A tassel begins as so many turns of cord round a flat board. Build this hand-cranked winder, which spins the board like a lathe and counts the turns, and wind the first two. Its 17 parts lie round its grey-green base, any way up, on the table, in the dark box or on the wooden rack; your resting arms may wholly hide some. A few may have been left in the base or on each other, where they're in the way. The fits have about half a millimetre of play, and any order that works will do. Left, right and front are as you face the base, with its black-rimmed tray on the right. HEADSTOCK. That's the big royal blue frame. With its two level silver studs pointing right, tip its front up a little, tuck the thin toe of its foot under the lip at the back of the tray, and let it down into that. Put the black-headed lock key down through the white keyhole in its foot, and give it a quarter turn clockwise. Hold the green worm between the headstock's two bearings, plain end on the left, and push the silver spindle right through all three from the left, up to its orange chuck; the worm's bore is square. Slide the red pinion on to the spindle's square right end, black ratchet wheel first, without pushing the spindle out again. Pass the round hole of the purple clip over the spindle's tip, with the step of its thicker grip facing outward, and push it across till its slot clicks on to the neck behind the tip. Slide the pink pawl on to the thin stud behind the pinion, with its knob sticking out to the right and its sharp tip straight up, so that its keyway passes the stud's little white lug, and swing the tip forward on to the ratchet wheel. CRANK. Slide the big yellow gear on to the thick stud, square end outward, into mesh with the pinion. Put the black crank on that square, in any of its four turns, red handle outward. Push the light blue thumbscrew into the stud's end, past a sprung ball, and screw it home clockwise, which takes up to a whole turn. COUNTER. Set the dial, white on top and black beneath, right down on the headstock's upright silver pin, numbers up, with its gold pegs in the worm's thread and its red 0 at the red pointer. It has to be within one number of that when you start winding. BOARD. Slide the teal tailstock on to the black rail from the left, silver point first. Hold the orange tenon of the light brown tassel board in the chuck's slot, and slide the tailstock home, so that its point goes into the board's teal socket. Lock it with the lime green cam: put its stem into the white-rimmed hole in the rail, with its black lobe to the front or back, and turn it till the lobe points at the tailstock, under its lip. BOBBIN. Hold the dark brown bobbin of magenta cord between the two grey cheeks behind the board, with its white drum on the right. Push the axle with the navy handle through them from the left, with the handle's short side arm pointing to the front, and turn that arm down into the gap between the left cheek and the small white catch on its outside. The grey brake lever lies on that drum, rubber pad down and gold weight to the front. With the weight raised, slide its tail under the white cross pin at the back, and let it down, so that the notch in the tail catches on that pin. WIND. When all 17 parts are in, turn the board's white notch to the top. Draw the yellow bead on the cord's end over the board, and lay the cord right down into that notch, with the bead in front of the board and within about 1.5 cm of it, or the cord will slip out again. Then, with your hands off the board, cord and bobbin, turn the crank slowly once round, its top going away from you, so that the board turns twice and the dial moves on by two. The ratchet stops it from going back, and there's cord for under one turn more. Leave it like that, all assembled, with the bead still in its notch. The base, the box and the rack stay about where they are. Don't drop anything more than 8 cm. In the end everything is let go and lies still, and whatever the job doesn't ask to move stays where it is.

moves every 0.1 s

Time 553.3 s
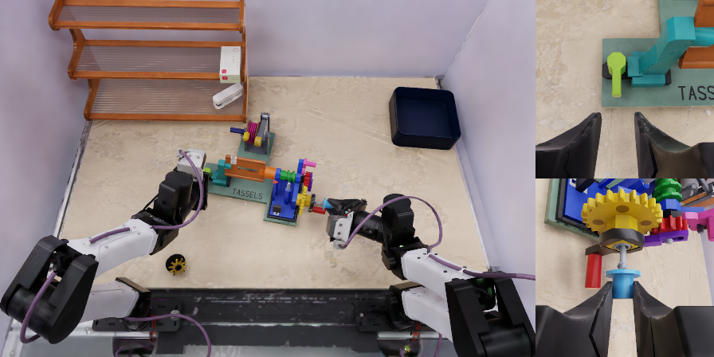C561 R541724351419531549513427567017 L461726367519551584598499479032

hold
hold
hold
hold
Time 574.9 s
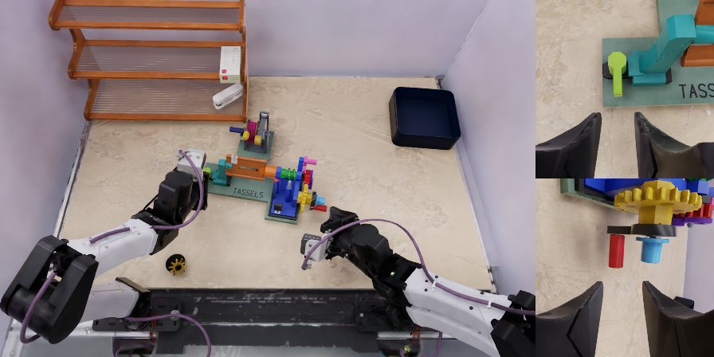C561 R543727346447543573504415553036 L461726367519551584598499479032

R491480512510498505500
R491479513510498505500
R493483512509498504500
R496487511507499503500
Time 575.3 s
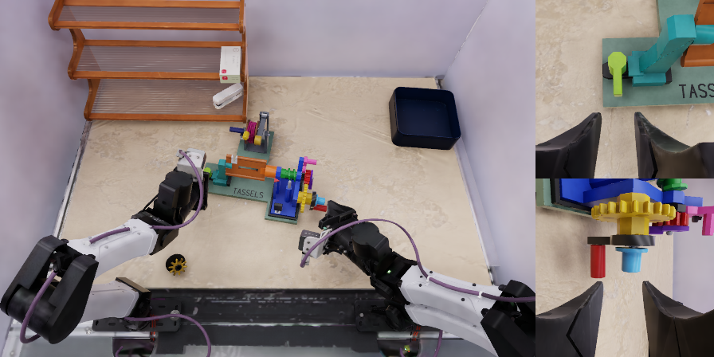C561 R541724349446536576507412547036 L461726367519551584598499479032

R497491507505499502500
R497493504503498501500
R497494502502498501500
R497496501
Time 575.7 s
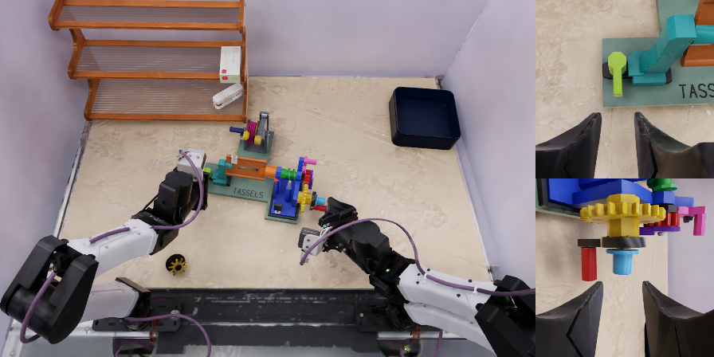C561 R541722350446534577508411545036 L461726367519551584598499479032

R498496501
R498496501
R498497501
R498497501
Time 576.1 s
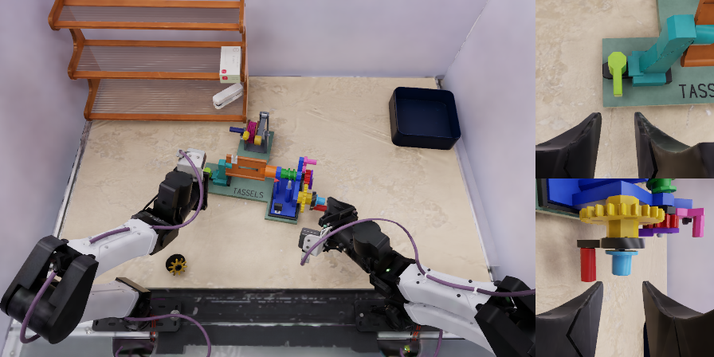C561 R540722350445534576507411545036 L461726367519551584598499479032

R498497501
R499498501
hold
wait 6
R496497505502500502500
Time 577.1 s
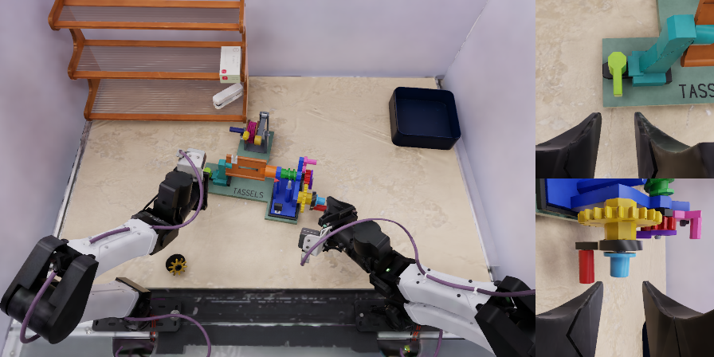C561 R540722350444533576507411544036 L461726367519551584598499479032

R493495508503500503500
R493495508503500503500
R492495509503500503500
R493494509503500503500
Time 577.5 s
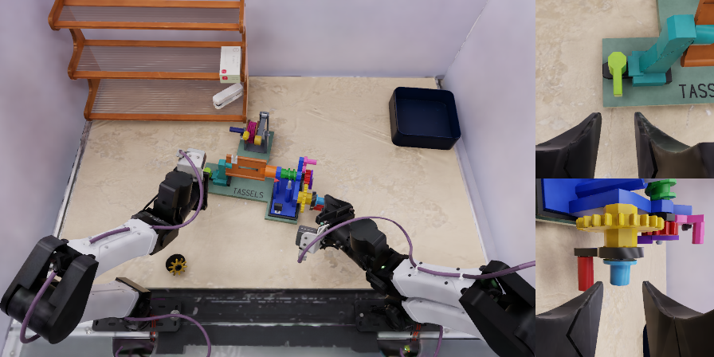C561 R539722352444533576508411544036 L461726367519551584598499479032

R494496508
R495500506501499501500
R496501504500499500500
R496504504
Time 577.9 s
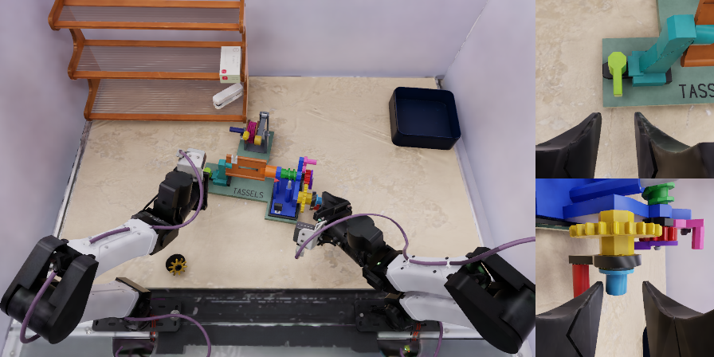C561 R538723354444532577508411544036 L461726367519551584598499479032

R497505504499500499500
R498505502
R498502501
hold
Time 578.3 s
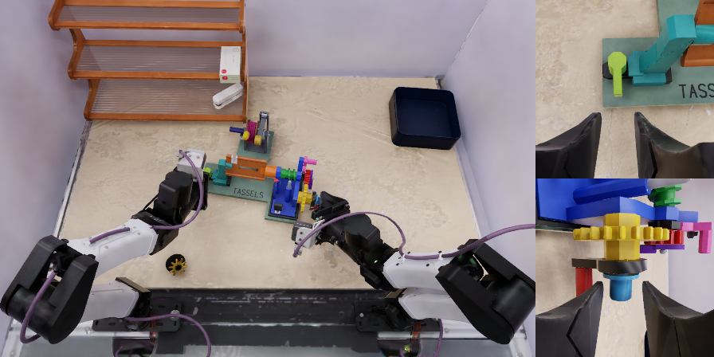C561 R537724355445534576508411545036 L461726367519551584598499479032

hold
hold
hold
hold
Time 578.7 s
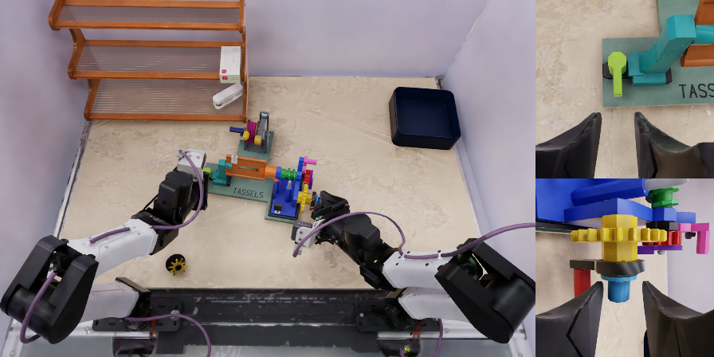C561 R537724355445533576508411545036 L461726367519551584598499479032

R501501500500500500464
R501500500500500500464
R501500500500500500476
R500500499500500500482
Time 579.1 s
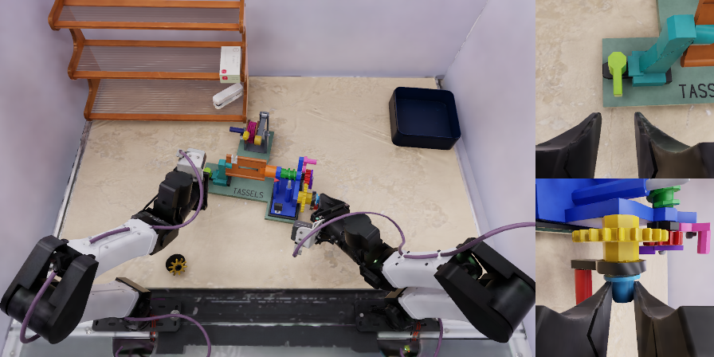C561 R537724355445533576508411545019 L461726367519551584598499479032

R500500499500500500482
R500500499500500500482
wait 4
R501510495489499499490
R502519491478499499490
R501517491473499501490
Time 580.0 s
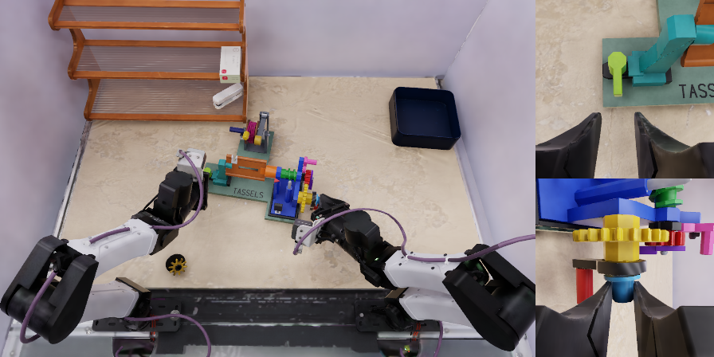C561 R537724355444538574508414550019 L461726367519551584598499479032

R499515491471498502490
R498514490471498503490
R498512490472498503490
R498511490472498504490
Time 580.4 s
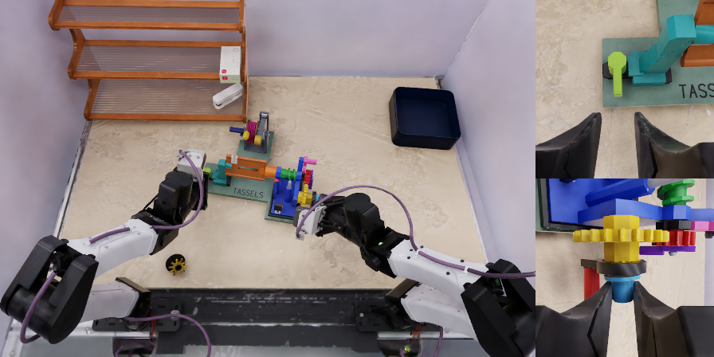C561 R537725355443551565511427567019 L461726367519551584598499479032

R498509490473498504490
R497508490473498504490
R497508490473499504490
R497507490473499504490
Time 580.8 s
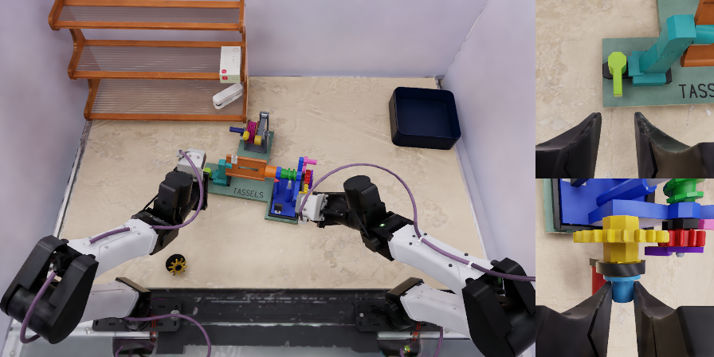C561 R537725355441561553513443581019 L461726367519551584598499479032

R497506490473499505490
R498505490473499505490
R498505489474499505490
R498504489474499505490
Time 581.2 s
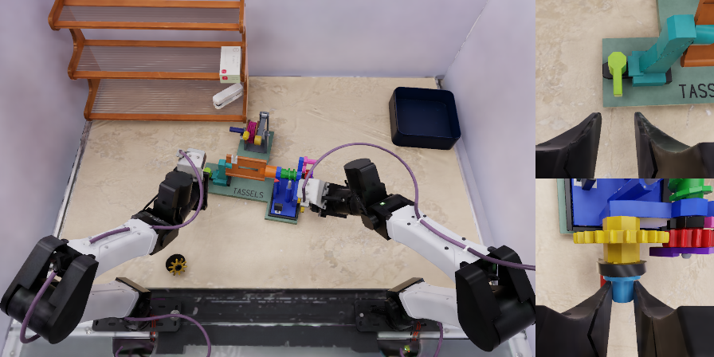C561 R536725354439569540516461591019 L461726367519551584598499479032

R498503489474499505490
R498502489473499505490
R498502489473499505490
R498501489474499505490
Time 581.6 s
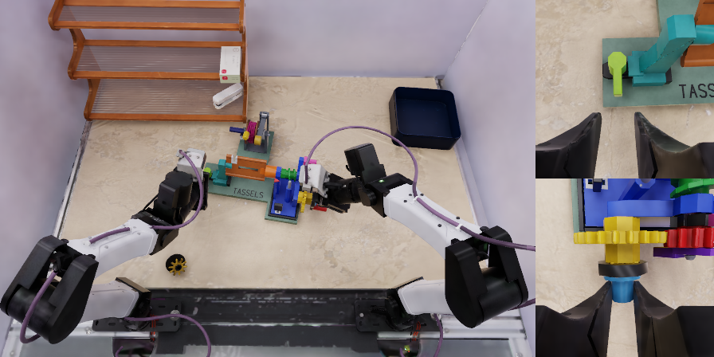C561 R536725354437573525517482597019 L461726367519551584598499479032

R498501489474499506490
R498500489474499506490
R498500489474499506490
R498499489474500506490
